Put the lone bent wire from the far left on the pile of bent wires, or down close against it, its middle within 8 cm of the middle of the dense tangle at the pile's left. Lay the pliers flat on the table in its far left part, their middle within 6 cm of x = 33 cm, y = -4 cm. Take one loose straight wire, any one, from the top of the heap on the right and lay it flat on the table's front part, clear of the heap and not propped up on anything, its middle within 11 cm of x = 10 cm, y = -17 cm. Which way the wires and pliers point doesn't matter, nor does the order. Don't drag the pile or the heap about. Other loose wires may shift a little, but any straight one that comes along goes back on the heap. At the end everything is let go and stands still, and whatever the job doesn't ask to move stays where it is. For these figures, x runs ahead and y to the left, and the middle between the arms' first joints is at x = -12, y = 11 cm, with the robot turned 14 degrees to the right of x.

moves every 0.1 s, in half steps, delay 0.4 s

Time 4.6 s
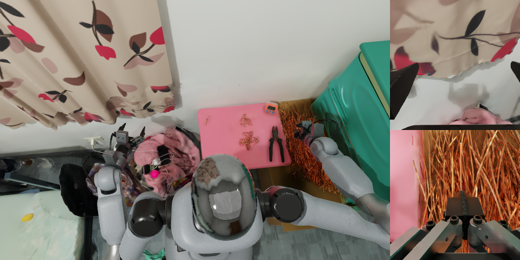C568 R632790368501577563600500499001e647693239 L420744355519529594598496481099e421752201

R497486510
R497486512
R497486510
R497488510
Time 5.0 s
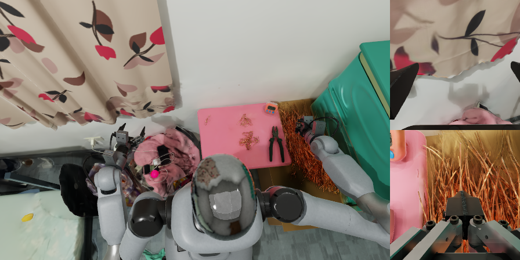C568 R632784374501571570600499499001e647693240 L420744355519529594598496481099e421752201

R496490508
R498494506
R498494504
R498496504
hold
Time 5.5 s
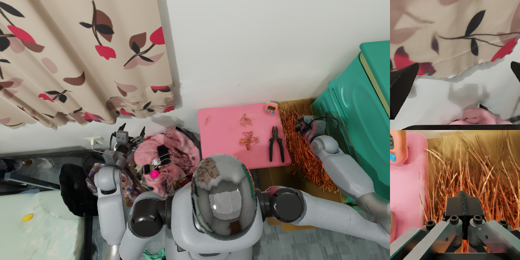C568 R632783374501570571600499499001e647693240 L420744355519529594598496481099e421752201

hold
hold
hold
R479478491496496500500
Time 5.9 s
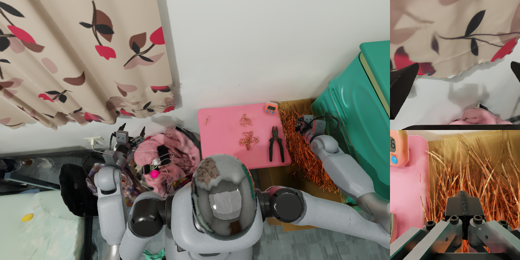C568 R632782375501570572600499500001e647693239 L420744355519529594598496481099e421752201

R457458482490490501500
R414452473494472500500
R386462465498456500500
R375492451496452500500e497474488
R377504451498454500500e502470504
R373512449498452500500
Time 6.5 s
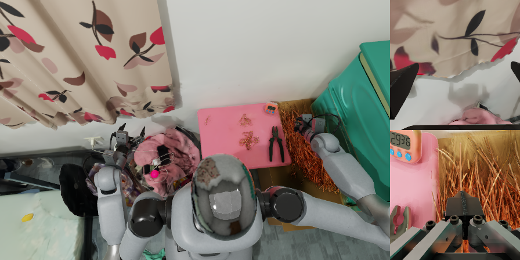C568 R625777373496573569600499506001e647693237 L420744355519529594598496481099e421752201

R373512449498452500500
R373512449498452500500
R373512449498452500500
R373512447498452500500
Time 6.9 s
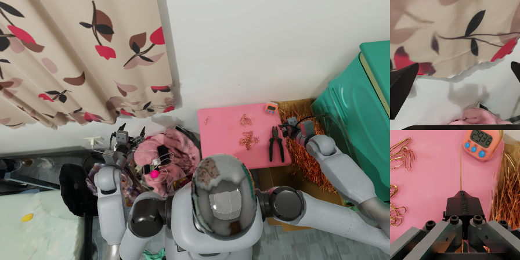C568 R601775364474573563592499539001e646690236 L420744355519529594598496481099e421752201

R373512447498452500500
R373512447498452500500
R373512445498452500500
R381534449498456500500
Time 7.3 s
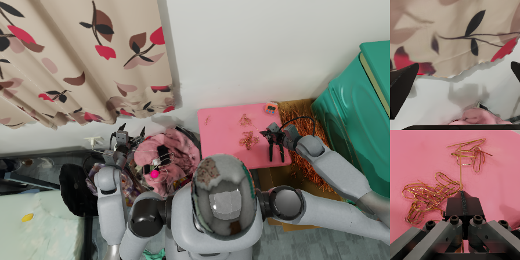C568 R575777355455574550573499568001e648688243 L420744355519529594598496481099e421752201

R389556452496458500500
R430578464496476498500
R465586482498494498500
R489568485
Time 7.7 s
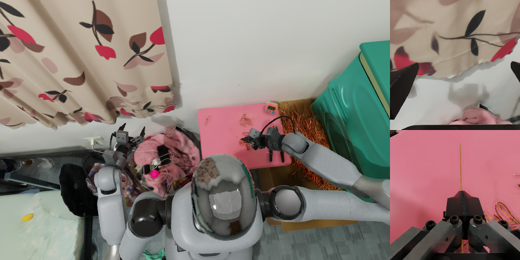C568 R549779345441574532546498589001e649687259 L420744355519529594598496481099e421752201

R497544488
R502522498e493492522
R504512498e497490514
R504504502
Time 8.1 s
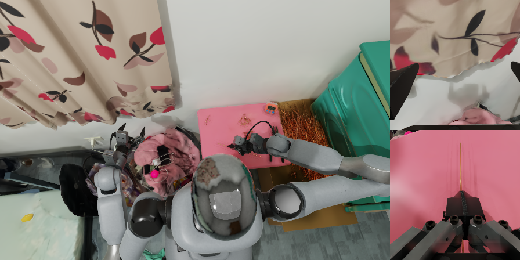C568 R535792340437574523533499594001e647688279 L420744355519529594598496481099e421752201

R504502500
R504502502
R504502500
hold
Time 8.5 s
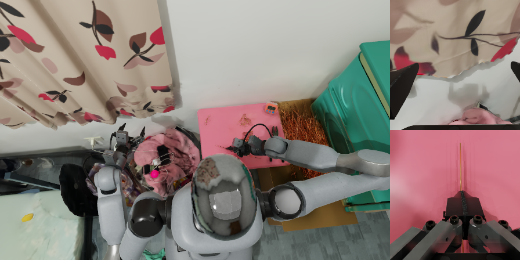C568 R535796339437574522533500594001e646688284 L420744355519529594598496481099e421752201

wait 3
R504494500500500500540
R506486500500500500540
R508456500500500500539
R512430501502500500520
R493440522507478490509
R476466539511456477500
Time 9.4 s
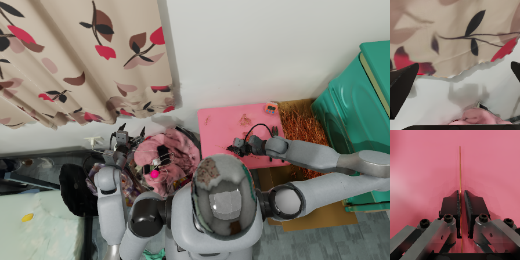C568 R536795339437574523534500594018e647688282 L420744355519529594598496481099e421752201

R464484562514448473500
R464496570514450471500
R462500570512450471500
R460500572512450471500
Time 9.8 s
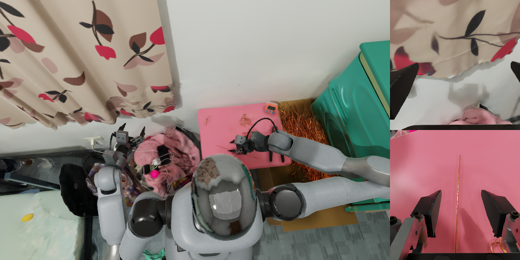C568 R537786340440578517524497597047e646686280 L420744355519529594598496481099e421752201

R460502574512450471500e397450624
R458500575512450471500
R464502572514450471500
R464504572512450471500
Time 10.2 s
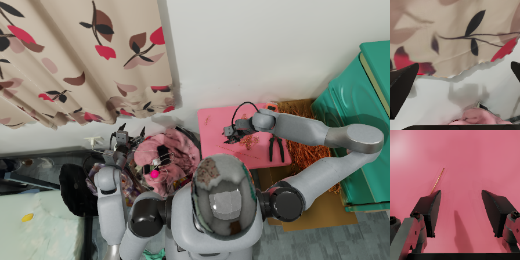C568 R529786352453588503485488598048e634680307 L420744355519529594598496481099e421752201

R462504570512450469500
R460502572512450471500
R464500566510454473500
R470502564511460475500
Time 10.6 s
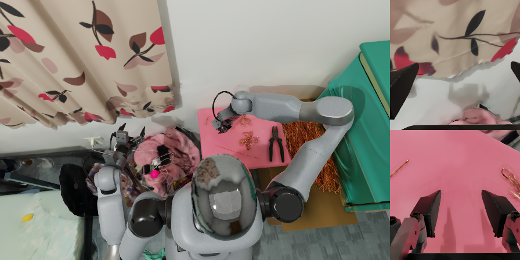C568 R521786365472596497447487584048e611671329 L420744355519529594598496481099e421752201

R477502547509470481500
R484502531505480488500
R495504514502490494500e484516507
R498504504e500516504
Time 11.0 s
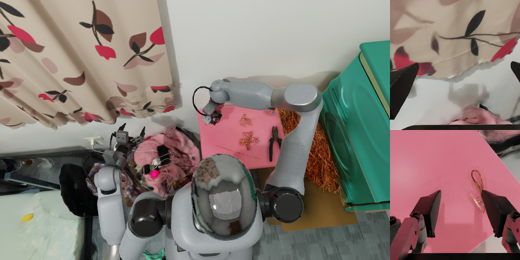C568 R513787378493600498420495560048e588667340 L420744355519529594598496481099e421752201

R498504496
hold
hold
hold
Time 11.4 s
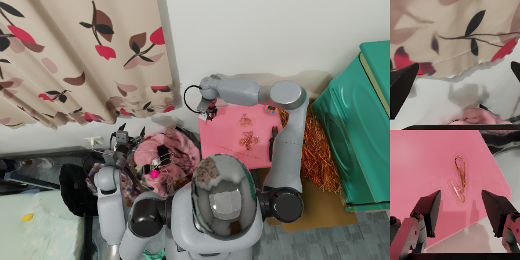C568 R511787383500600501413499549048e578667343 L420744355519529594598496481099e421752201

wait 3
R502516500
R504532500
R504542498500502498500
R504540500
R500530500e504532504
R502520502e510530503
